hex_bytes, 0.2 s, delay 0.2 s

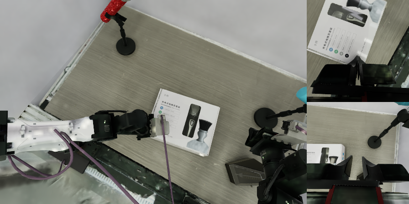R 357 582 48, 27 52 81, 95 1 -32, 36. L 5 683 68, 77 64 1, 2 -1 -100, 0. Camera 770, -1 97 26, 100 1 0

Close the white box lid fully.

80080080080080080099380A8017FC800800800FFF
